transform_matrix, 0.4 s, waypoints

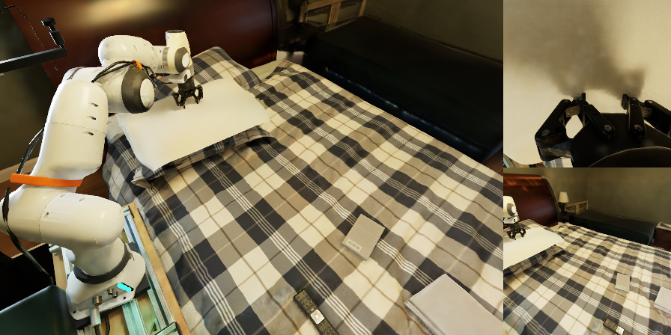R 502 568 269, -2 -3 -100, 100 0 -2, 63. Camera 185 -454 997, 36 56 -75, 84 -55 0
matrix: -0.005 1.000 -0.015 0.502 1.000 0.005 -0.025 0.568 -0.025 -0.015 -1.000 0.269; gripper: 0.063

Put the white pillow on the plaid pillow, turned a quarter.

matrix: -0.014 1.000 -0.011 0.503 1.000 0.014 -0.001 0.571 -0.001 -0.011 -1.000 0.257; gripper: 0.074
